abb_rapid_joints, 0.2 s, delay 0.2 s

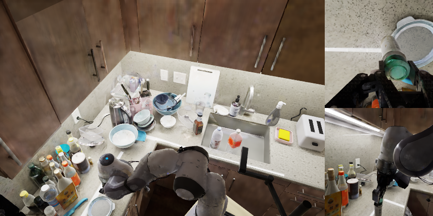R joints 9 7 13 -128 -3 146 2, 539 228 151, 17 7 -98, -41 91 -1, 41. Camera -111 442 1356, 51 -53 -68, -72 -69 0
MoveAbsJ [9.4,6.8,13.5,-127.8,-3.4,145.7,1.9], vmax, fine, tool0;
g_MoveTo 40.8;

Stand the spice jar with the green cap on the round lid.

MoveAbsJ [13.7,16.0,15.9,-119.6,-6.6,145.5,0.2], vmax, fine, tool0;
g_MoveTo 0.6;
